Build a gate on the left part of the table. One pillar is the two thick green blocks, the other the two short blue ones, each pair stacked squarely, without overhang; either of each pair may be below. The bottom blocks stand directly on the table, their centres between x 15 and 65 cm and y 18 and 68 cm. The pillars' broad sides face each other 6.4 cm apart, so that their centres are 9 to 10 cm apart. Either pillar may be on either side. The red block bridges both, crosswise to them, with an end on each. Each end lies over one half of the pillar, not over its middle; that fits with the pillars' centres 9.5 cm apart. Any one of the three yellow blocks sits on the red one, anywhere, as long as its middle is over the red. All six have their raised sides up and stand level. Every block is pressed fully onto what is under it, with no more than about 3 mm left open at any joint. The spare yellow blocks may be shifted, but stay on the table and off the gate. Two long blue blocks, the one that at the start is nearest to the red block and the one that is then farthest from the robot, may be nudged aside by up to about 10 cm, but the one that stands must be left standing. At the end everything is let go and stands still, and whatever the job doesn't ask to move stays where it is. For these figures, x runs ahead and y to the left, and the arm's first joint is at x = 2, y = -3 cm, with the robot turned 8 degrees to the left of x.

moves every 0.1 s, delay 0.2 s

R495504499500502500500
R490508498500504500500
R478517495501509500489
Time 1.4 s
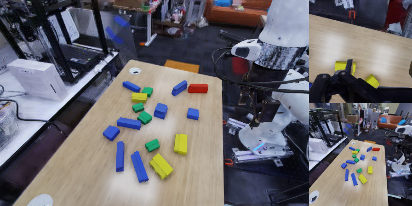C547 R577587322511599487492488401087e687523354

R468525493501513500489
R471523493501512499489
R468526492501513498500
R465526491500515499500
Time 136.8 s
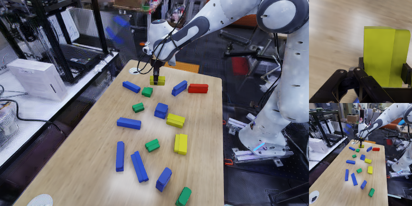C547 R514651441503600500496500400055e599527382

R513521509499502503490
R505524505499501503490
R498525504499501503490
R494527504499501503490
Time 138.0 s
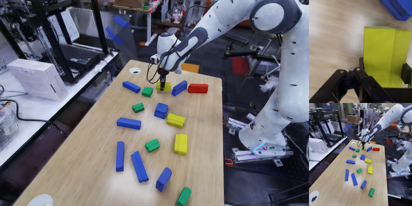C547 R522665444503600500496500400055e597530386

R491514505499502503490
R491511505499502503490
R491509505499501503490
R491507505499501503490
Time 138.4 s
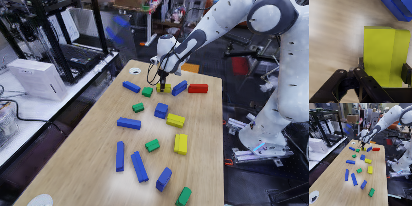C547 R523668444503600500496500400055e596531386

R491506505499501503490
R492506505499501503490
R493505504
R494503503
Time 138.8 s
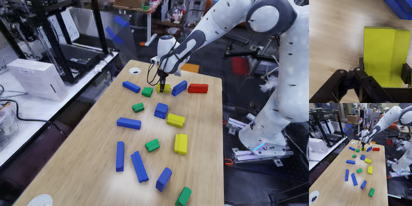C547 R522669444501600499495499400055e595531387

R496501501
R497499499
R499499499
R500498498
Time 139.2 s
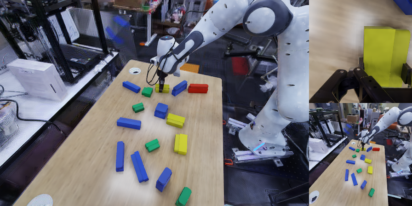C547 R520670445500600499495499400055e595533388

R501499499
R502499499
R502499499
R502499499
R502499499
R502499499
R502499499
R502499499
R502499499
R502499499
R502499499
R501499498
R501499498
R501499498
R501499498500500500522
R501499498500500500522
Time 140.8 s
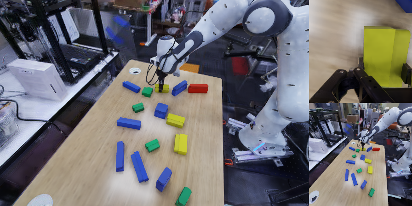C547 R520670445500600499495499400055e595533388

R501499498500500500522
R501499499500500500517
R501499499500500500505
R501499499
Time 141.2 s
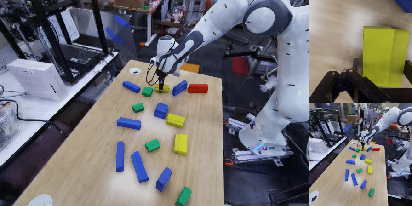C547 R520670445500600499495499400077e595533388

R501499499
hold
hold
hold
hold
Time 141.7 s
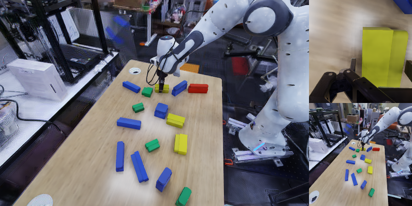C547 R520670445500600499495499400077e595532388

hold
R500498500
R500495500
R500489500
R500484500
R501474500
R501467500
R500459499500501498500
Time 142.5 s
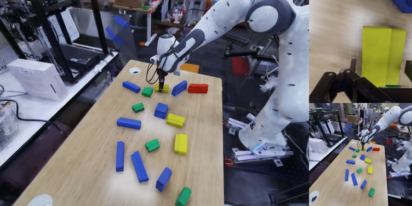C547 R520666445499600499495499400077e597530387

R499455499500501497500
R492456497499503493500
R485458497500505490500
R474467496500508485500
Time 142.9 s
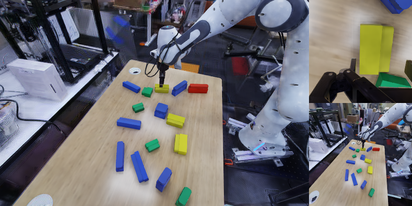C547 R520656443501600497495497400077e600527384

R466476497500510480500
R461486499501511477500
R455496504501512475500
R455508509502511476500
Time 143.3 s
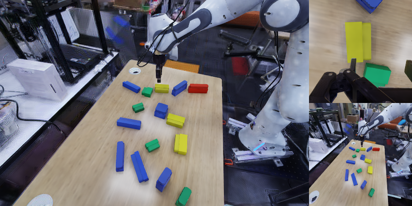C547 R515641435515598490487492401077e597529382

R457515512503511477500
R464526515504509481500
R471530517505507485500
R479528518506505489500
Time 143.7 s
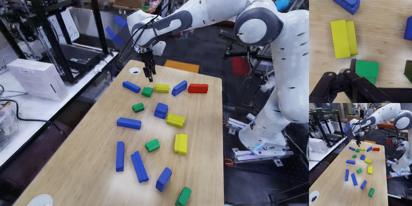C547 R505639431534593484477491403077e584542385

R486525518507504492500
R491521517507503495500
R494518515507502496500
R497516514507502496500
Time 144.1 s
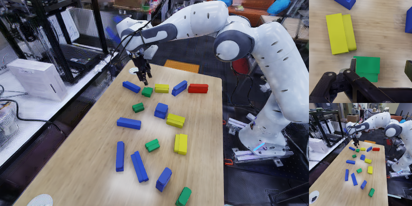C547 R501645431540590482474492404077e576555388

R498515513507502496500
R498516513507502497500
R498518512507502497500
R497517513507502497500
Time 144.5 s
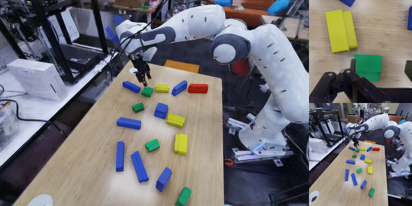C547 R500648432540590482474493404077e575558389

R497516513507502497500
R496514513507501498500
R496512513507501498500
R495511514507501498500
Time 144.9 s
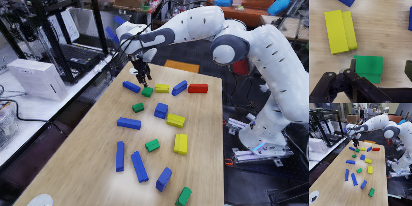C547 R501650432541589482473492404077e575559389

R495511514507501498500
R495510512507501498500
R496508509505501499500
R496504505503500500500
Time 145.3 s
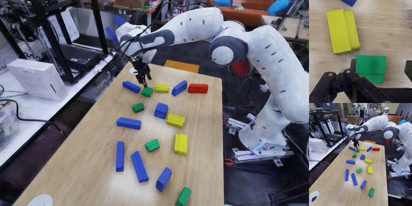C547 R500651434542589485472496404077e574560389

R498500503
R500497502
R501496501
R502497499
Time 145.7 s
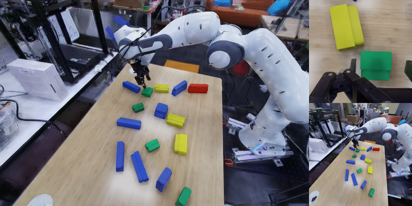C547 R499653435542590487472499404077e573563389

R503498498
R503498498
R503498498
R503498498
R503498498
R503498498
R503499498
R503499498
R502499498
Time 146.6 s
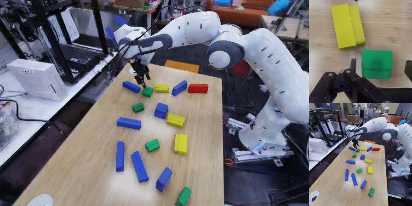C547 R499653435542590488472500404077e573563389

hold
hold
hold
hold
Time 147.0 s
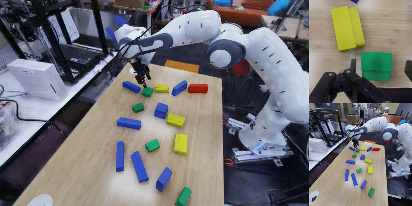C547 R500652435543590487472500404077e573562389

R499501500
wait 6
R499505500
R499509500
R499518500
R499526500
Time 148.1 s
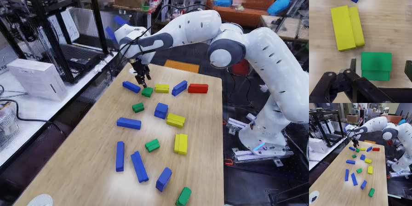C547 R500653435542590487472499404077e573562389

R498531501
R498533501
R497527501
R497523502
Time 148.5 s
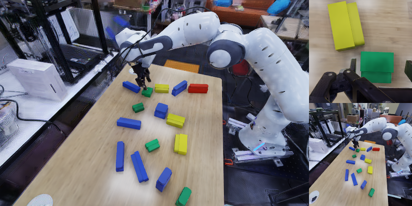C547 R500658435542590487473499404077e573563389

R497519502
R496515502
R496514502
R496514501
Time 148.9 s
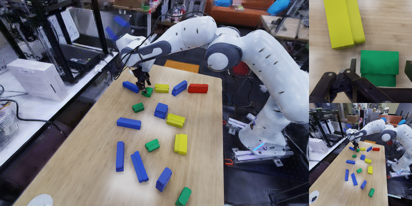C547 R500664435542590487473499404077e572565389

R496515501
R496514501
R497513502
R497512502
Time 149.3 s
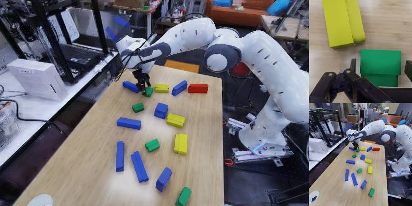C547 R500667435542590487473499404077e572566389

R497510502
R496508502
R496507502
R496506502
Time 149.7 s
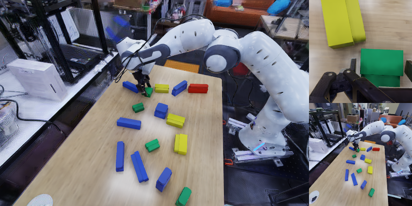C547 R500668435542590487473499404077e572567390

R496506502
R496506502
R496505502
R496504502
R496502501
R497500501
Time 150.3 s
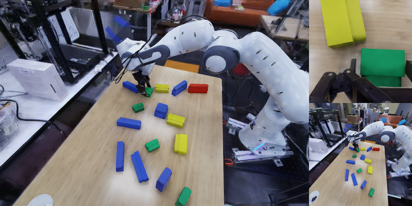C547 R500669435542590487473499404077e571568390

hold
R500498499
R501498498
R502498498
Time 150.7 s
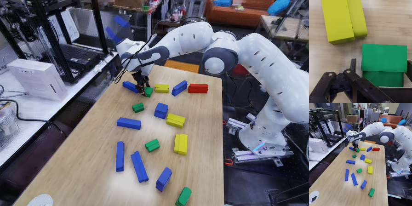C547 R499670436542590488473499404077e571570390

R503499498
R502499498
R502499498
R501499498
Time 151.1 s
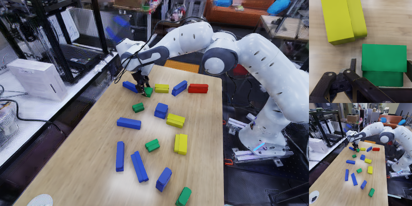C547 R499670435542590487473499404077e571570390

hold
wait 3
R501499500500501500460
R501499500500501500460
R501499500500501500460
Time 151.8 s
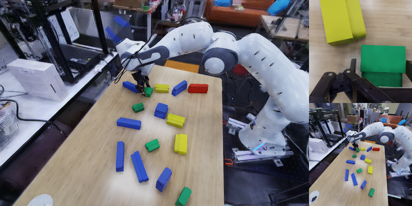C547 R499670435542590487472499404077e571570390

R501499500500500500460
R501499501500500500460
R501499501500500500460
hold
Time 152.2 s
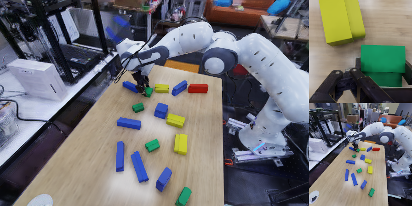C547 R499670435542590487472499404064e571570390

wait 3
R501494499
R501489499
R501477499
R501467499
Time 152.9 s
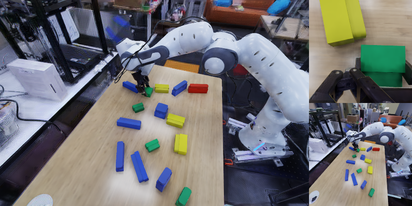C547 R499669435542590487472499404064e571569390

R502457495502500500490
R503451490503499500490
R508453476508499501490
R513457463512499501490
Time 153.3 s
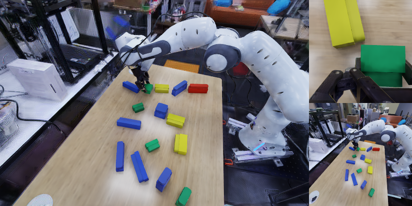C547 R498659435541590487471499404064e573563388

R517468455516499501490
R521476452518498502490
R524482453519498502490
R523490468515497502490
